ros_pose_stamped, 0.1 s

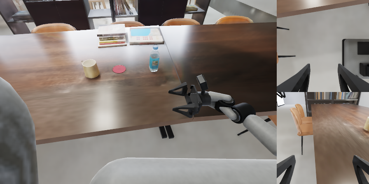R 423 -74 136, -3 100 -5, 100 3 0, 89. L 99 496 212, 46 1 -89, 0 -100 0, 41. Base. Camera 64 60 552, 69 1 -72, 1 -100 0
right_pose: {position: {x: 0.4226, y: -0.0740, z: 0.1363}, orientation: {x: -0.505, y: -0.518, z: -0.482, w: 0.495}}
right_gripper: {position: 0.0890}
left_pose: {position: {x: 0.0988, y: 0.4959, z: 0.2122}, orientation: {x: -0.972, y: -0.001, z: -0.237, w: 0.003}}
left_gripper: {position: 0.0414}
base: {forward: 0.0000, left: 0.0000, turn_left: 0.000}

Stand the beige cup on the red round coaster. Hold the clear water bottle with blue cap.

right_pose: {position: {x: 0.4226, y: -0.0739, z: 0.1365}, orientation: {x: -0.505, y: -0.518, z: -0.482, w: 0.494}}
right_gripper: {position: 0.0889}
left_pose: {position: {x: 0.0987, y: 0.4960, z: 0.2121}, orientation: {x: -0.972, y: 0.000, z: -0.236, w: 0.003}}
left_gripper: {position: 0.0419}
base: {forward: 0.0095, left: 0.0012, turn_left: -0.012}
